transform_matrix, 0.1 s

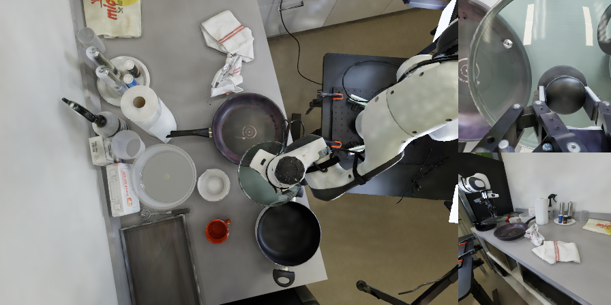R 407 235 168, -1 -4 -100, -31 95 -3, 46. Camera 554 298 1185, 1 -13 -99, -100 -8 0
matrix: -0.952 -0.307 -0.010 0.407 -0.306 0.951 -0.035 0.235 0.020 -0.031 -0.999 0.168; gripper: 0.046

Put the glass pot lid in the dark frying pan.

matrix: -0.946 -0.323 -0.003 0.428 -0.323 0.946 -0.009 0.197 0.005 -0.007 -1.000 0.175; gripper: 0.005
